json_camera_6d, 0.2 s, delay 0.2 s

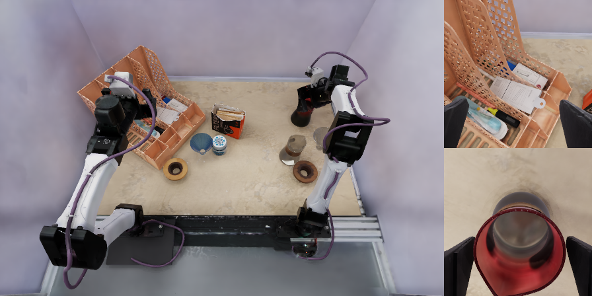R 378 -191 1079, -29 -11 95, 91 -34 23, 90. L -275 -163 820, 8 -76 65, 100 3 -9, 91. Camera 955, 1 -49 -87
{"right": {"position": [0.378, -0.191, 1.079], "rotation": [-0.300, -0.934, -0.195, 0.910, -0.341, 0.234], "gripper": 0.090}, "left": {"position": [-0.275, -0.163, 0.820], "rotation": [-0.048, -0.654, -0.755, 0.996, 0.027, -0.086], "gripper": 0.091}}

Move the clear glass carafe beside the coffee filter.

{"right": {"position": [0.388, -0.187, 1.004], "rotation": [-0.367, -0.905, -0.215, 0.870, -0.416, 0.265], "gripper": 0.091}, "left": {"position": [-0.275, -0.163, 0.820], "rotation": [-0.048, -0.654, -0.755, 0.996, 0.027, -0.086], "gripper": 0.091}}
